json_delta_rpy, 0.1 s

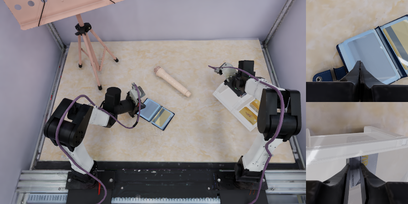R 422 -367 33, 55 -5 -84, 56 -72 41, 17. L 338 96 33, 47 -78 -42, -85 -52 1, 0. Camera -158 15 962, 48 3 -87, 1 -100 -3

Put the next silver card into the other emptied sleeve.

{"right": {"position": {"x": 1.0, "y": -1.4, "z": 4.6}, "rotation": {"roll": 0.1, "pitch": -0.1, "yaw": -0.1}, "grip": 0.00}}
